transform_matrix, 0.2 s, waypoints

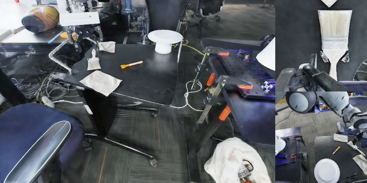R 745 -105 73, -1 0 -100, 94 35 -1, 80. Camera 438 463 377, 10 -71 -70, -99 -13 -1
matrix: -0.347 0.938 -0.006 0.745 0.938 0.347 -0.001 -0.105 0.001 -0.006 -1.000 0.073; gripper: 0.080

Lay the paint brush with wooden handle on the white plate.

matrix: -0.346 0.938 -0.008 0.744 0.938 0.346 -0.001 -0.105 0.002 -0.008 -1.000 0.066
